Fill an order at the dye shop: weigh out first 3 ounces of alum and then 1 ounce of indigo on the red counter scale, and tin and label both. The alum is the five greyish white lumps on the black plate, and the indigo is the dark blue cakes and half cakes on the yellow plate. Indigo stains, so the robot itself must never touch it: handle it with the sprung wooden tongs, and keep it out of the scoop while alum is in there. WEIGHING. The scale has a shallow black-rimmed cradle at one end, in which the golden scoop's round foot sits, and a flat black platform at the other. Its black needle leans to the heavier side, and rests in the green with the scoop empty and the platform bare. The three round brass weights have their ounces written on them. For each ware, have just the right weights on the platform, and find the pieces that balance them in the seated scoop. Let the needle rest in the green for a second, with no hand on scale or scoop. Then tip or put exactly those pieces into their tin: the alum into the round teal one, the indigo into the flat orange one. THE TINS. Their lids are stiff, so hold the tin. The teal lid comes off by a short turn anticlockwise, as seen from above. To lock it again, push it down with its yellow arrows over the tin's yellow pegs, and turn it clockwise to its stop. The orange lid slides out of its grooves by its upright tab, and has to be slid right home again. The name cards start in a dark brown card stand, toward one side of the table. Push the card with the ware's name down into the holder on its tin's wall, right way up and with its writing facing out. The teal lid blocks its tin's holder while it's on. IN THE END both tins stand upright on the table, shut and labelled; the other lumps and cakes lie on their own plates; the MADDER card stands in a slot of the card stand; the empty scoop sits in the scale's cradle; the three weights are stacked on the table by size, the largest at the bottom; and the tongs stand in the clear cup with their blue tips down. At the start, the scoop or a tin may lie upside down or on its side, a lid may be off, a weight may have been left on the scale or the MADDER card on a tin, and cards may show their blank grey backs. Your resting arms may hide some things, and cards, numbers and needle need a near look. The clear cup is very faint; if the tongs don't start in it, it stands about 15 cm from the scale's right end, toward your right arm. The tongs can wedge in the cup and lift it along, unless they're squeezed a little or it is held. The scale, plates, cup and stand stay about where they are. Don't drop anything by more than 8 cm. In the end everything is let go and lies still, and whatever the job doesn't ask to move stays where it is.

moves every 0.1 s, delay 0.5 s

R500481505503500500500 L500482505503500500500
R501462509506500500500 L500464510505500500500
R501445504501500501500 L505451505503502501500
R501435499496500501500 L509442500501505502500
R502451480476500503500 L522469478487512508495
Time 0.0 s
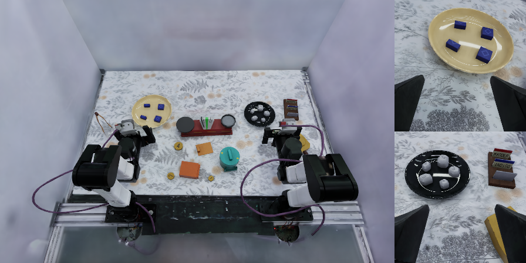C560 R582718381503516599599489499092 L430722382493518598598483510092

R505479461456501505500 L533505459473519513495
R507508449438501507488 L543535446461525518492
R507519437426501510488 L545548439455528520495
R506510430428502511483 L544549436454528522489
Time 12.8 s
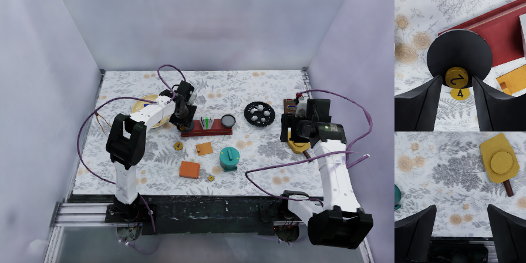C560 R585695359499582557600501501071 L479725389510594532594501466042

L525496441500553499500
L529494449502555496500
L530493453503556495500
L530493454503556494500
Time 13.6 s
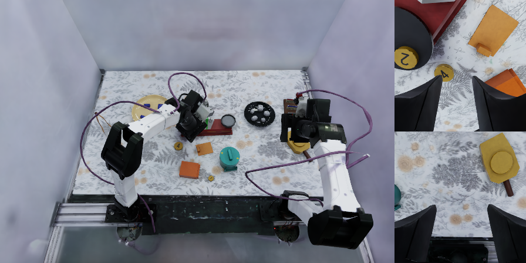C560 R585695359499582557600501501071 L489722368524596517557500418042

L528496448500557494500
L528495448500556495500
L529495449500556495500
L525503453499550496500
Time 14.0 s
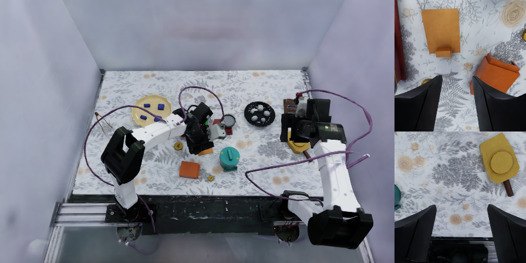C560 R585695359499582557600501501071 L499724354531595502507500400042

L521511458498544497500
L508517469496530500500
L498520478495519502500
L493514486495510502500
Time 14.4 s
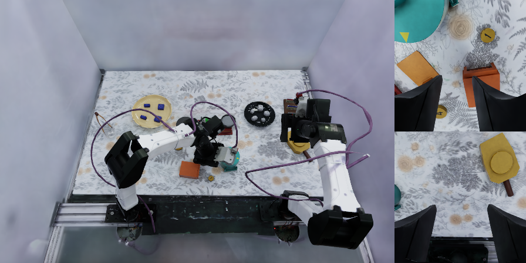C560 R585695359499582557600501501071 L508724339531594487455503411042

L492509489495506501500
L496503491495504500500
L498500492496503499500
L499500492496502499500
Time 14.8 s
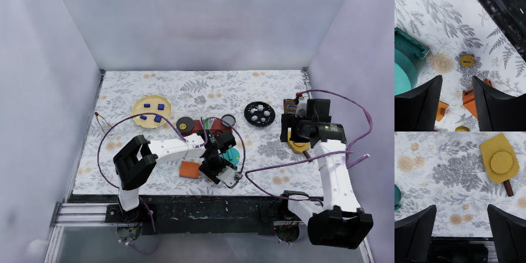C560 R585695359499582557600501501071 L514729330526594478427504432042

L498500492496502499500
L498499493496501500500
L499499495497501500500
L499498497
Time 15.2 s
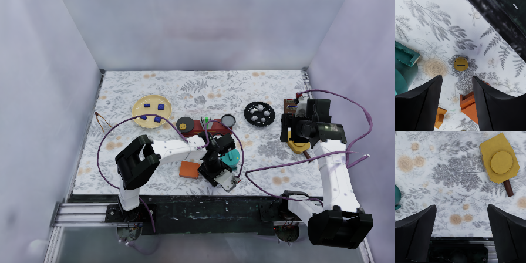C560 R585695359499582557600501501071 L512731329523594476425502434042

L499498499
hold
L498499500
L499499501
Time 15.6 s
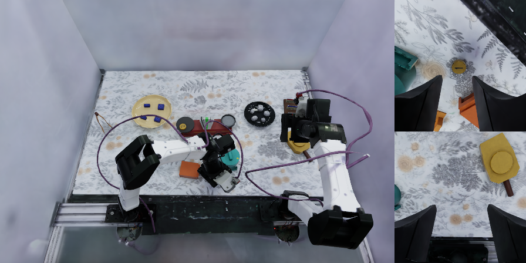C560 R585695359499582557600501501071 L512731328524593473424501435042

hold
hold
L501499502
L501499502
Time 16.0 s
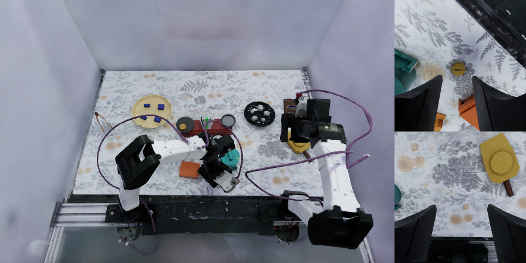C560 R585695359499582557600501501071 L512731327524593472423500436042

L501499502
L501499502
L501499502
L501499502
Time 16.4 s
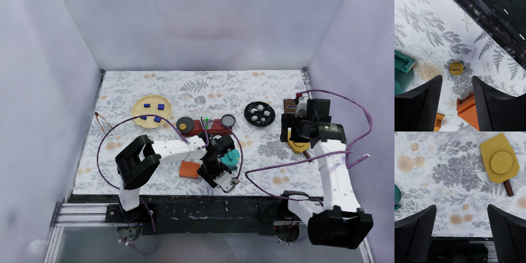C560 R585695359499582557600501501071 L512731327523593472423499436042

L501498502
L501499502
L501499502
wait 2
L500505503
L499512505500498500500
L499518505
L498524503
L497526500
L496524498
L497519498
L497515499
L496514498
L495513497
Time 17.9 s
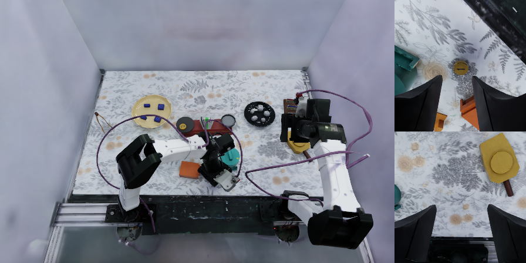C560 R585695359499582557600501501071 L512734328524593472424501435042

L494512497
L494512497
L494512496
L494510497
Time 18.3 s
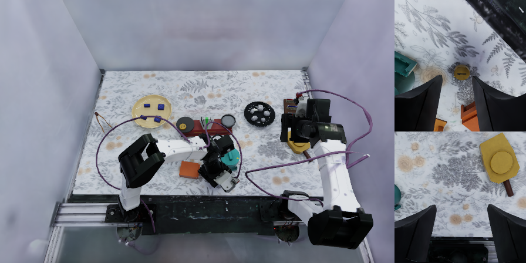C560 R585695359499582557600501501071 L513736329525593473424501435042

L497506498
hold
hold
hold
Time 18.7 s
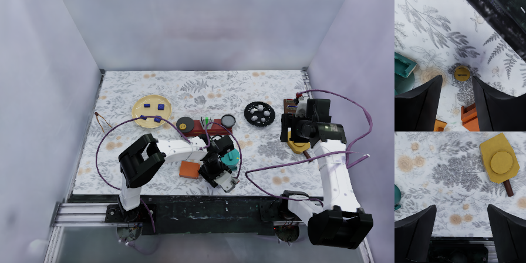C560 R585695359499582557600501501071 L512737328524593473424501435042

L500500500
L499500500
hold
hold
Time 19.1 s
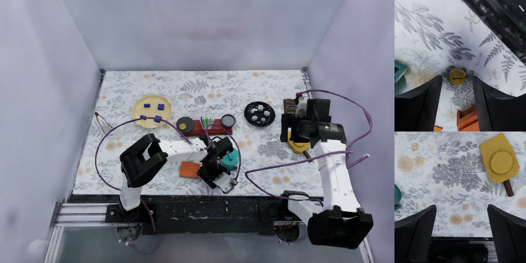C560 R585695359499582557600501501071 L511739328523593472424499435042

L499501500500500500460
L499501500500500500460
L500500500500500500471
L500500500500500500478
L500500500500500500478
L500500500500500500478
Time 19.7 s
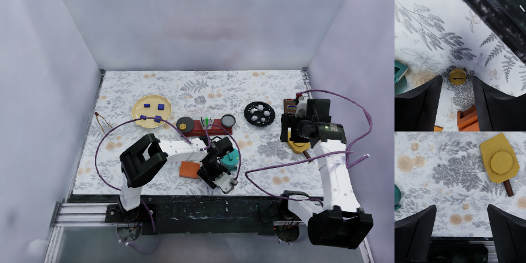C560 R585695359499582557600501501071 L511739328524593472424500435029

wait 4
L505485503502500498490
L511469506503500495490
L505460521503490495490
L500452537503480495490
L488451556503467495490
L480454567502458496490
L475460571501454497490
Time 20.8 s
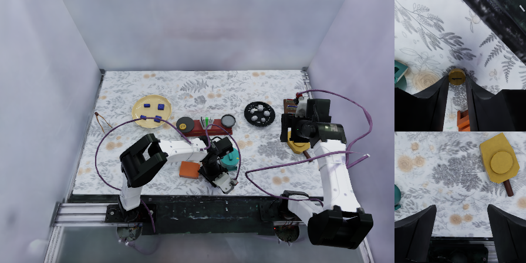C560 R585695359499582557600501501071 L511739328523593472424499435022

L475464571501452498490
L476465570501451499490
L476467570501451499490
L476469570500450499490
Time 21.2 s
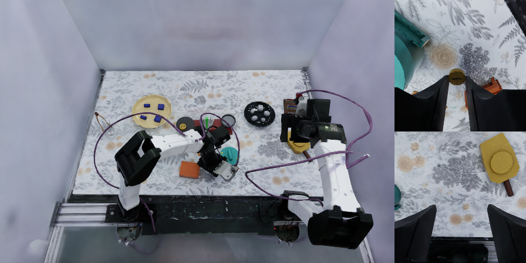C560 R585695359499582557600501501071 L509730342532592480443502418022

L474474570499450500490
L473477568498450500490
L473476567499450500490
L476481559499455499490
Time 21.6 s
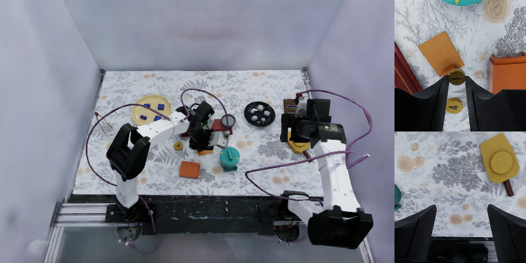C560 R585695359499582557600501501071 L500722363539592498486503401022

L479486552500460499490
L484502529498472501490
L488514512497481503490
L493511503498489503490
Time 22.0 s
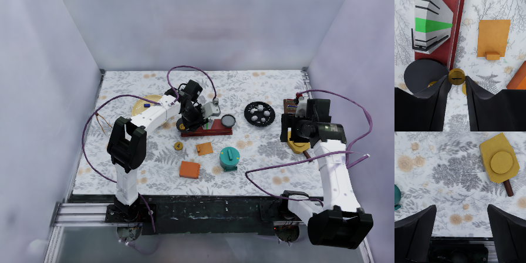C560 R585695359499582557600501501071 L492716385537592515534502406022

L497505502499494502490
L499500505501496501490
L500499505502497500490
L500497505502498500490
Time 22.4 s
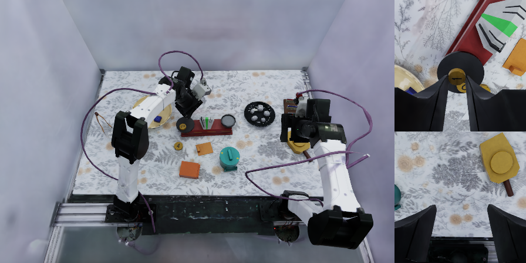C560 R585695359499582557600501501071 L485717397530592523561500421022

L500497505503498500490
L500497505503499500490
L501497505
L501497504
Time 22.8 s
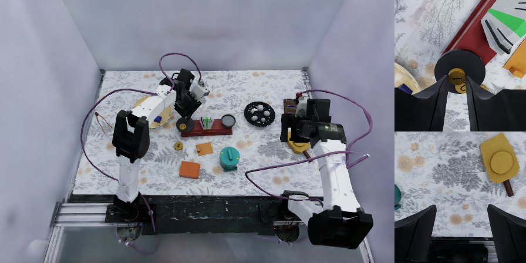C560 R585695359499582557600501501071 L485719396528593522564499423022

L501497503
L501498502
L501498501
L501498500
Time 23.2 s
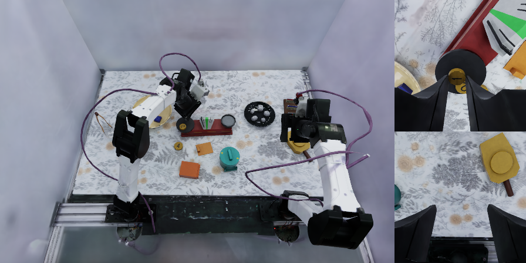C560 R585695359499582557600501501071 L484719396528593523565500424022

hold
hold
hold
hold
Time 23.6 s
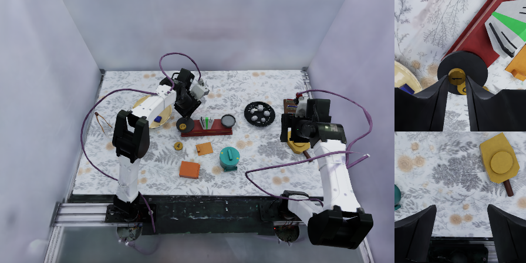C560 R585695359499582557600501501071 L485719397528593524565501424022

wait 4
L503501500499500501490
L506503501499501502490
L505511498498501503490
L503519496497501503490
L501523496496500503490
L501525496496500503490
L500522498497500502490
L501518498497500502490
L502514499
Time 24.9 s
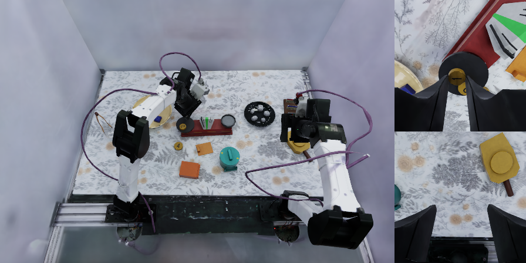C560 R585695359499582557600501501071 L485718397527593525565501424022

L502512499
L502512499
L502511499
L502510499
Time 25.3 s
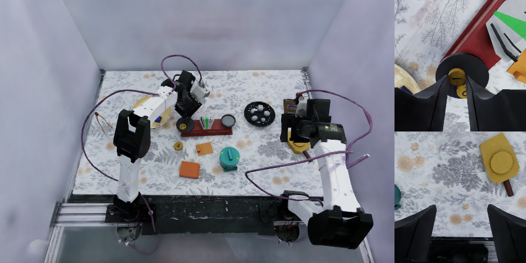C560 R585695359499582557600501501071 L484722396526594523565501424022

L502506500
L501501500500500500514
L500497501501500500512
L500498501501500500511
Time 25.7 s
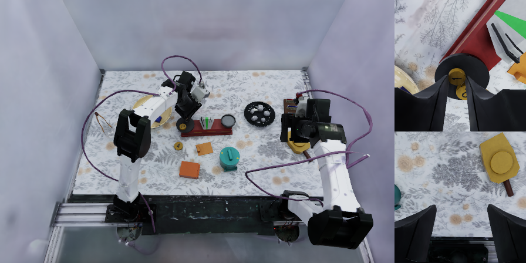C560 R585695359499582557600501501071 L485723396526594523565500424022

L500498501
L501498501
L500498501
L500498501
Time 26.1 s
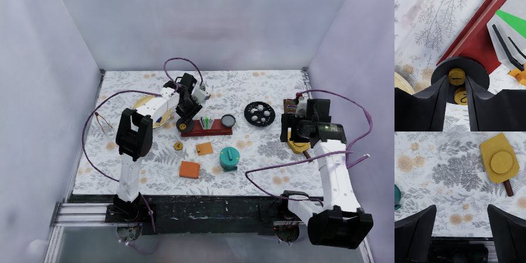C560 R585695359499582557600501501071 L485726396525595521565500424033

L500498500
L500498500
L500498500
L500498501
L500498500
L500498500
L500498500
L500498500
L500498500
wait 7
R507502505499497499500 L502484504503500498500
R514504510497494498500 L505470509505500497500
R527518517491487497500 L501458507505499497500
R537527524487480495500 L496450504505497497500
R542533529484474495510 L474462481502490498500
R543536531484470495510 L455475462499484499500
R542534529486469495516 L439482452500478499505
R541532527487469495509 L435481459503474498505
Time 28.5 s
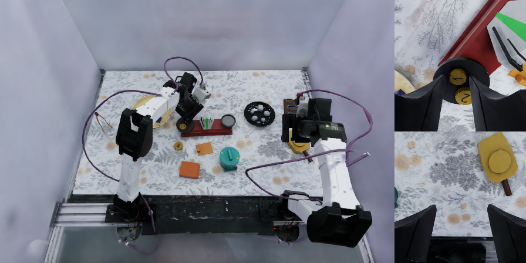C560 R588698359499585552600500502071 L486721399526593525565502424033

R533528522490474496510 L438479469507472496507
R525527516492479497500 L442481471508472496500
R514522504494486498500 L442483470507472496509
R507518497496491499500 L442485468506472496507
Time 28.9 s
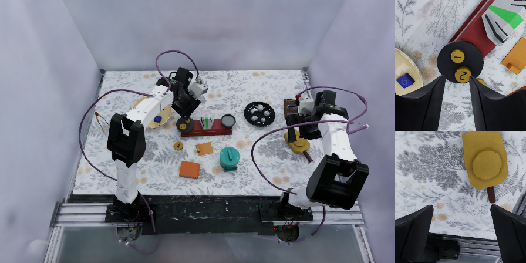C560 R602714366493595529597500522082 L478711389525593528572502430034

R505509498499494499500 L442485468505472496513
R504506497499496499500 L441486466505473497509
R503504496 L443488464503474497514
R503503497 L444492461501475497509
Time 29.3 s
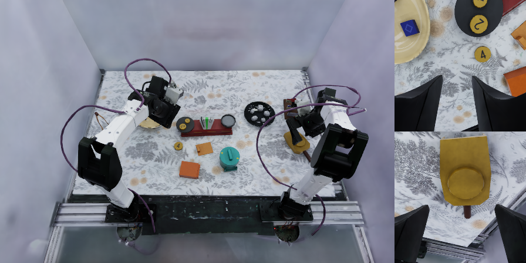C560 R609725370489598515591504542091 L459703377519589541587504451042

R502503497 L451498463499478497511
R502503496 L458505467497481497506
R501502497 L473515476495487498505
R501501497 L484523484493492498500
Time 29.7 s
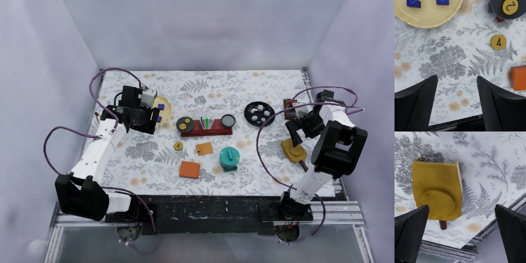C560 R610727370490598514589502545091 L442694367511583555597503477057

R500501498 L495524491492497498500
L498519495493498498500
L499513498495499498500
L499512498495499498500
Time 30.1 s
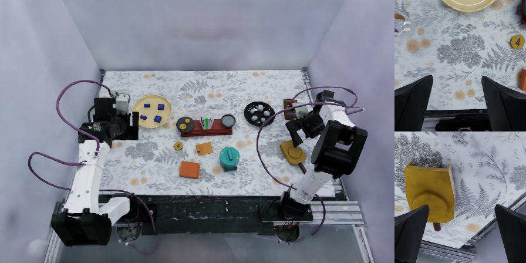C560 R610727370490599514589502546091 L427689358498579562600503499068

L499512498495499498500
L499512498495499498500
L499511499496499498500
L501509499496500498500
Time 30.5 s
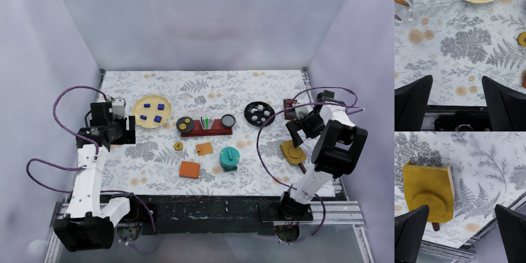C560 R610728370490599513588502547091 L426692356498580560600502501069

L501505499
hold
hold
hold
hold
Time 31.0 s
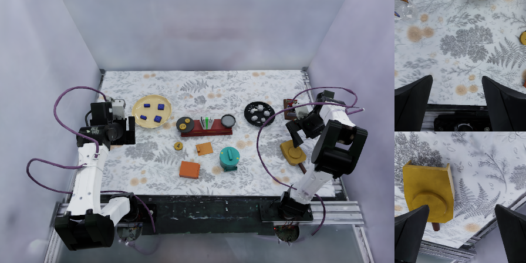C560 R610728370490599513588502547091 L425695356498582557600501502069

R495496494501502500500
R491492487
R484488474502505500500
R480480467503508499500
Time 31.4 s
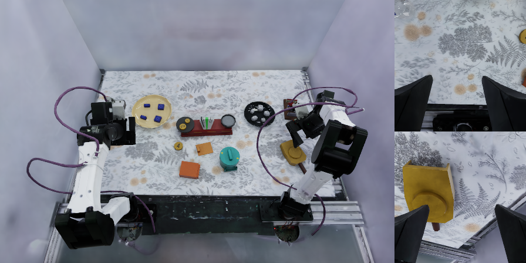C560 R610728370490599513588502547091 L425695356499583556600500502069

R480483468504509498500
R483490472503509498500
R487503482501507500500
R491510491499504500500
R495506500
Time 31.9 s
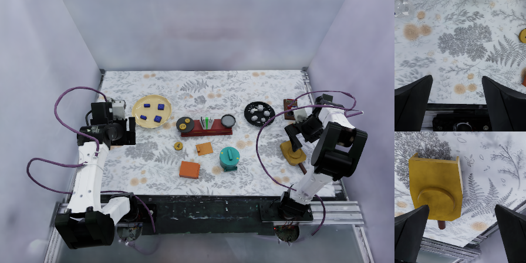C560 R607728363490599512589504545091 L425695356499583556600500502069

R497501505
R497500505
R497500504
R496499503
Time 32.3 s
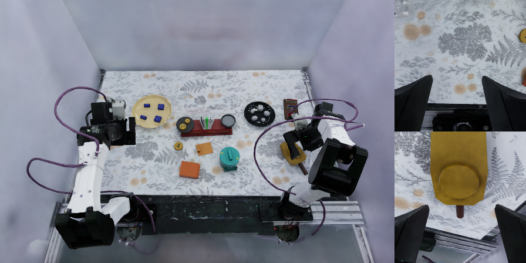C560 R604727354491599512592504538091 L425695356499583556600500502069

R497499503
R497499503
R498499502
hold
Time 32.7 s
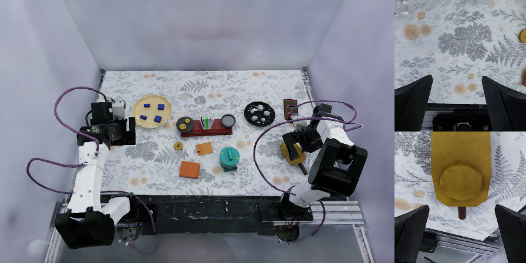C560 R604728354491599512592503538091 L425695356499583556600500502069

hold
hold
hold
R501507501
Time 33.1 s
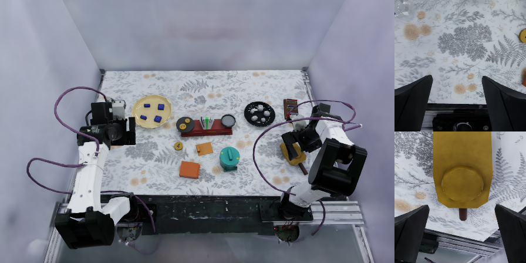C560 R603728355492599513593503538091 L425695356499583556600500502069

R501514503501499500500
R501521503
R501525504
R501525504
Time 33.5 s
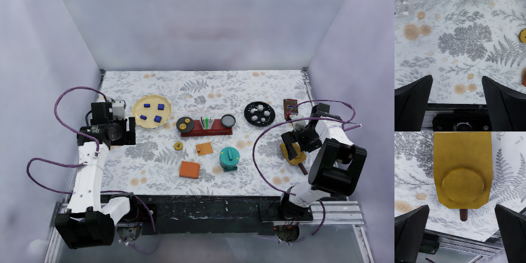C560 R603728355492599513593503537091 L425695356499583556600500502069

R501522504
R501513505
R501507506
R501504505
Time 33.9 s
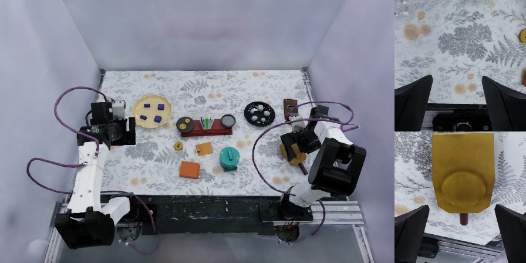C560 R603732354492599513593503537091 L425695356499583556600500502069

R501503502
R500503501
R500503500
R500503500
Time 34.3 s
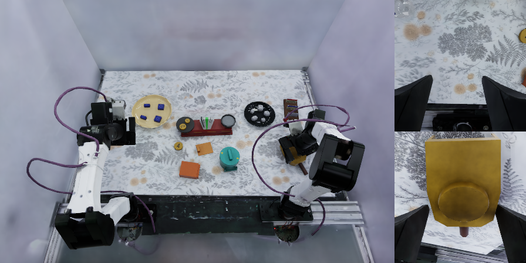C560 R603737355492599514593502537091 L425695356499583556600500502069

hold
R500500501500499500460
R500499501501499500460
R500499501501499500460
